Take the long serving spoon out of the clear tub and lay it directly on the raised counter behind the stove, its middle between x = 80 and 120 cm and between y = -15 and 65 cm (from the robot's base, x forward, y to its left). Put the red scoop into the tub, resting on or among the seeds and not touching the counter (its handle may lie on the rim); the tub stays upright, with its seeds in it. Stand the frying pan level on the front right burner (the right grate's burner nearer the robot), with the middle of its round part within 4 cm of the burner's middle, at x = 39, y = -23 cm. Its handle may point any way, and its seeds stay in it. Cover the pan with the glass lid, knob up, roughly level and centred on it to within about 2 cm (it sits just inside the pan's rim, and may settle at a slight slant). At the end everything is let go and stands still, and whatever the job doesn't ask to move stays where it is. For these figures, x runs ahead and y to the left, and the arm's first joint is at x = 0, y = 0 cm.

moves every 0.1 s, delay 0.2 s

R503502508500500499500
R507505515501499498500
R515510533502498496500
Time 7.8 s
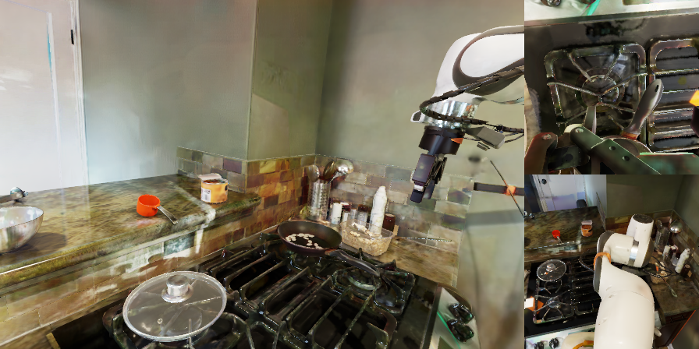C511 R593539392489599501431493428089e651468282

R522513549503497495500
R529517566504496493500
R534521578504495491500
R537523585504495489500
R538525589504494488500
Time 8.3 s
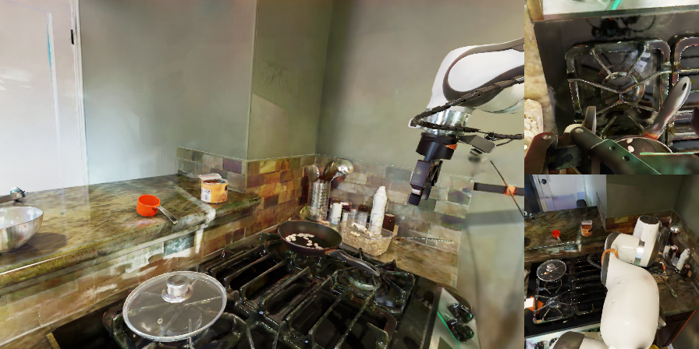C511 R599544404492600505432498427089e647465289

R537525590504494487500
R537524591504494487500
R536526586503495488500
R535527580503495489500
R529529566502496492500
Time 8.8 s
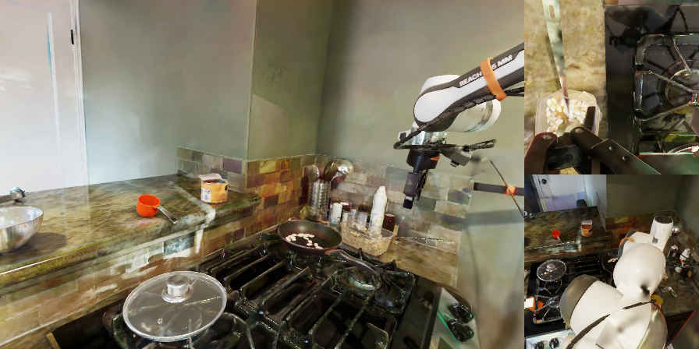C511 R612553432503599510436510424089e633459310

R524530554501497495500
R517525539501498497500
R513520529
R508510519
R504503513
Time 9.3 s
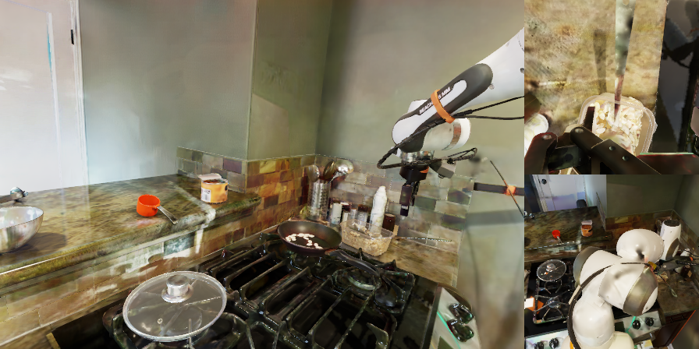C511 R622564451510599512439516422089e619460329

R502498509
R501496507
R502497505
R502498505
R502498504
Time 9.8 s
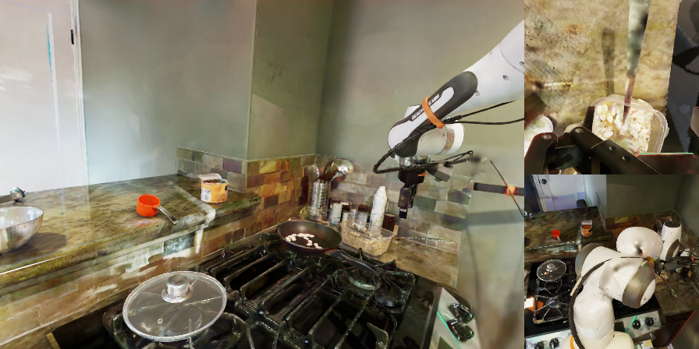C511 R623566454512599512439517422089e616461333

R501499503
R501500502
hold
hold
hold
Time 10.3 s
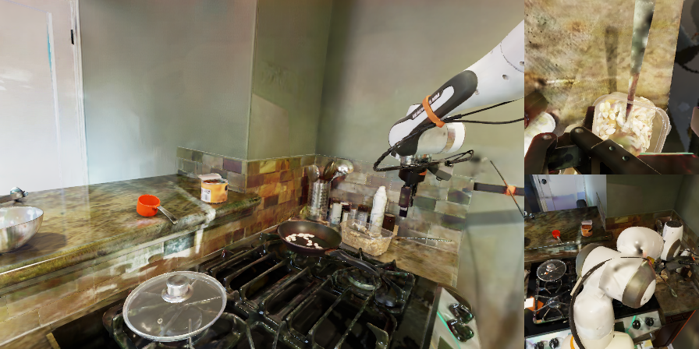C511 R624566455511599513440517422089e616461333

hold
hold
hold
R500512501500500500460
R502525502500500500460
R503538503500500500460
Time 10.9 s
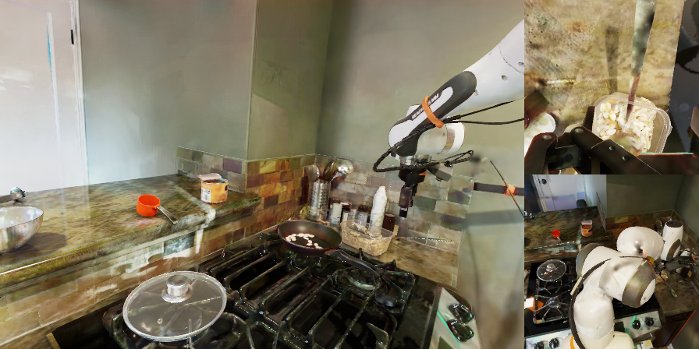C511 R624566455511599513440517422088e616461334

R504544502499500499469
R504543501499500499479
R503531500499500499489
R502525500
R501519500
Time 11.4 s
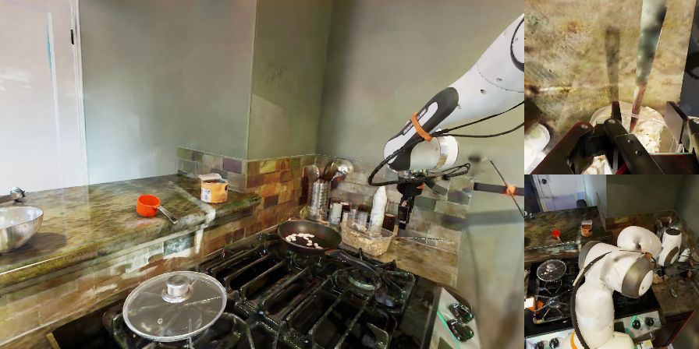C511 R625579457511599513440517422045e611464341

R500516500
R500513499
R499511499
R499510498
R499510498
